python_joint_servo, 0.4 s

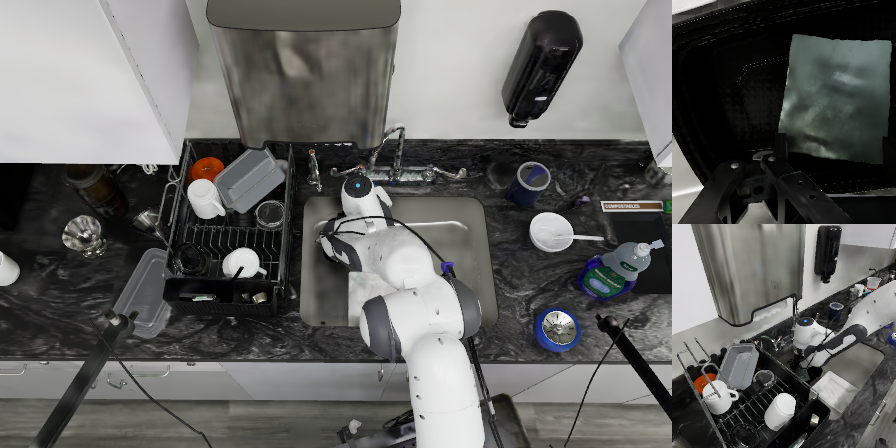R joints -6 61 2 -80 -10 146 35, 732 -76 -90, 8 -9 -99, 54 84 -3, 67. Camera 95 193 1330, 43 -13 -89, -29 -96 0
arm.servo_j([-0.106, 1.063, 0.028, -1.391, -0.175, 2.542, 0.603])
arm.gripper.move(0.067)

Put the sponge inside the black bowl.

arm.servo_j([-0.112, 1.098, 0.034, -1.357, -0.178, 2.548, 0.584])
arm.gripper.move(0.028)
